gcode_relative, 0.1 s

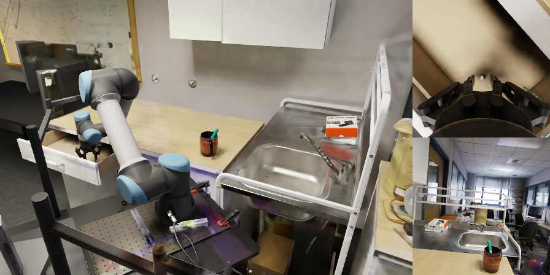R 693 201 -91, 22 -3 -97, -16 -99 0, 41. Camera -890 395 748, 77 -46 -44, -51 -86 0

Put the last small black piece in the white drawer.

G91 G1 X0.5 Y-0.3 Z-0.2 A0.0 B0.0 C0.0 S40.6
